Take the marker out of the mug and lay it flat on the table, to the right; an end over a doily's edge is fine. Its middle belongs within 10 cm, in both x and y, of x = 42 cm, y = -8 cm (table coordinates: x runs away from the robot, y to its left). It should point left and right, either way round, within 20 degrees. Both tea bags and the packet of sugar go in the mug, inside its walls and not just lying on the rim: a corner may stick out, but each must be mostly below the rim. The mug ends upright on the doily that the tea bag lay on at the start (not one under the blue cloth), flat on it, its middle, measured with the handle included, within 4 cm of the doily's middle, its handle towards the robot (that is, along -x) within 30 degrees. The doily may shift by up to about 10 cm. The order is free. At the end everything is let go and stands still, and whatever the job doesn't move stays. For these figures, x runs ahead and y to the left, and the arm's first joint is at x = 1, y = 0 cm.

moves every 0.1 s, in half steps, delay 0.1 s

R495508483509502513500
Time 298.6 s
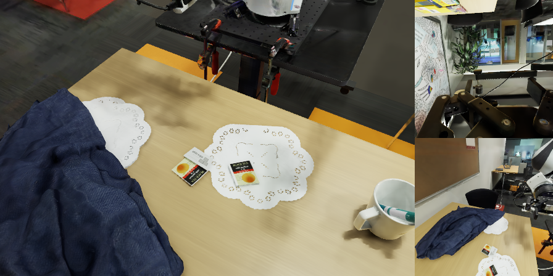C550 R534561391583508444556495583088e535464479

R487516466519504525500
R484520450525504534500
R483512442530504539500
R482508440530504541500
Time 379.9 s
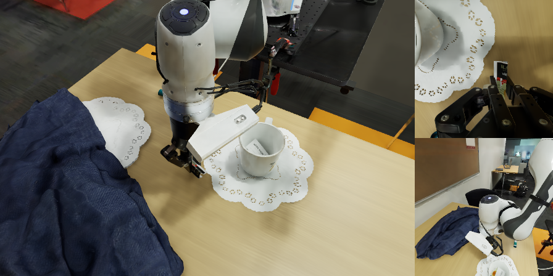C550 R495645354500600499424499435019e510498437

R535364532
R558384538
R587392538
R601420540
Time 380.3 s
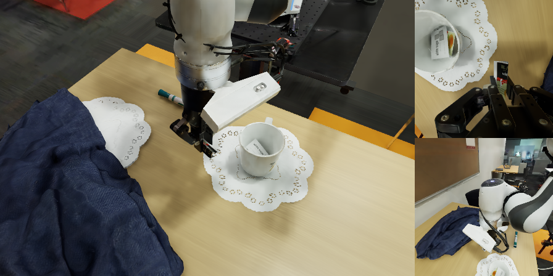C550 R502628354500600498424499435019e516486443

R603448539
R591470539
R565480532
R554484524
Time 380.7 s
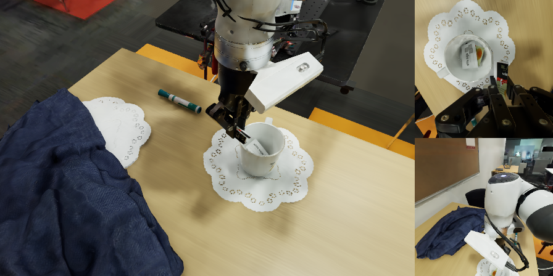C550 R518622358501600500424500435019e523480447

R542482518
R540482515
R537482511
R531480510
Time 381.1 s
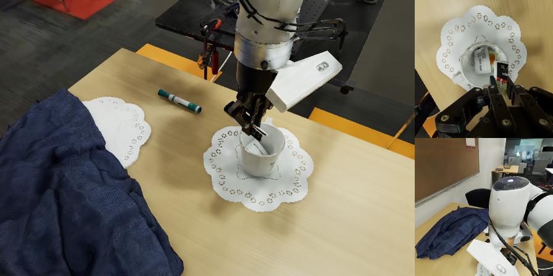C550 R525623360501600501424501435019e526479446

R526480507
R520480508
R518480507
R518480507
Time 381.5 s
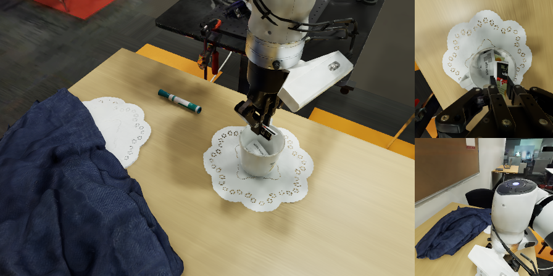C550 R529623360501600501424502435019e527479446

R520480506
R513480506
R507480507
R501480506
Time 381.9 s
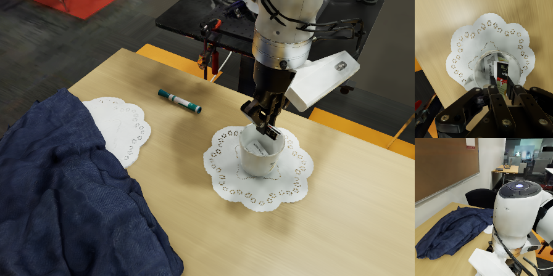C550 R532623360501600501424502435019e528479446

R499480504
R499480504
R499480504
R499482504
R501486506
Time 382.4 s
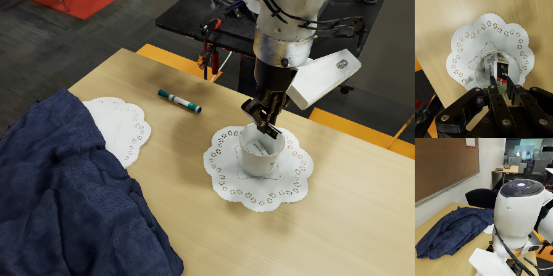C550 R532622360500600501424501435019e529478447

R501492506
R499498504
hold
R498504500
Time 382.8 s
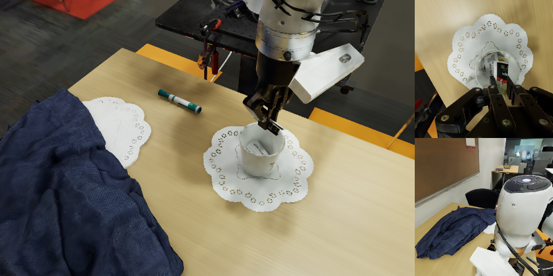C550 R532620361500600500424500435019e530477448

hold
hold
hold
hold
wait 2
